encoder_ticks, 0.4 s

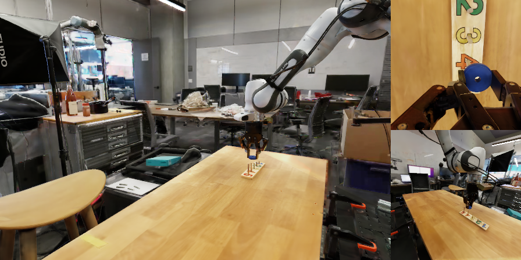R joints -43 30 21 -116 -17 144 -99, 551 -222 90, -1 0 -100, -100 1 1, 38. Camera 238 803 435, 51 -84 -21, -85 -52 0
1561,2392,2290,723,1852,3682,916,38

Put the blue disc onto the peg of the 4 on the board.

1565,2394,2287,724,1855,3689,910,0
